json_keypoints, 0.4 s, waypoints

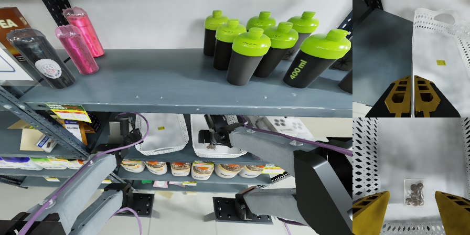R 293 -141 55, 48 -2 -88, -4 -100 0, 83. L 279 241 92, 73 5 -69, 26 -94 21, 2. Camera -56 12 625, 65 5 -76, 5 -100 -2
{"right": {"points": [234.9, -138.5, 160.5, 294.5, -89.5, 55.1, 290.7, -192.7, 55.5]}, "left": {"points": [192.4, 235.1, 174.3, 282.3, 230.5, 94.2, 276.7, 251.2, 89.7]}}

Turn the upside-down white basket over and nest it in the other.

{"right": {"points": [234.2, -139.6, 114.5, 294.4, -90.7, 9.1, 290.6, -195.0, 10.2]}, "left": {"points": [192.3, 235.1, 174.2, 282.0, 231.3, 94.0, 276.9, 250.2, 89.9]}}
